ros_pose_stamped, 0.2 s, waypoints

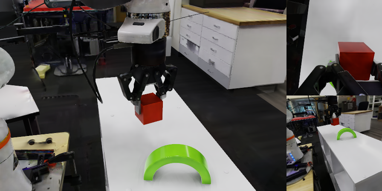R 386 -24 118, 1 0 -100, 97 26 1, 51. Camera 282 -507 401, 16 88 -45, 98 -19 0
pose: {position: {x: 0.3857, y: -0.0236, z: 0.1182}, orientation: {x: 0.609, y: 0.793, z: 0.000, w: 0.004}}
gripper: {position: 0.0514}

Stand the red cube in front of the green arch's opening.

pose: {position: {x: 0.3943, y: -0.0696, z: 0.1264}, orientation: {x: 0.669, y: 0.743, z: -0.001, w: 0.001}}
gripper: {position: 0.0116}
